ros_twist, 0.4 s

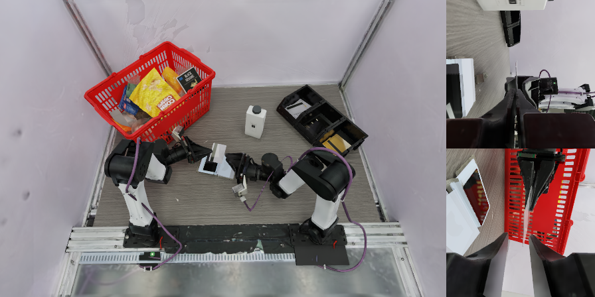R 275 14 101, 27 95 -15, 6 14 99, 28. L 313 93 108, 44 -90 -6, 0 -7 100, 0. Camera -171 10 952, 50 2 -86, -1 -100 -3

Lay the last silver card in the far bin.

right_twist: {linear: {x: 0.006, y: 0.022, z: -0.010}, angular: {x: -0.01, y: 0.00, z: -0.01}}
right_gripper: {position: 0.028}
left_twist: {linear: {x: 0.000, y: 0.000, z: 0.000}, angular: {x: 0.00, y: 0.00, z: 0.00}}
left_gripper: {position: 0.000}
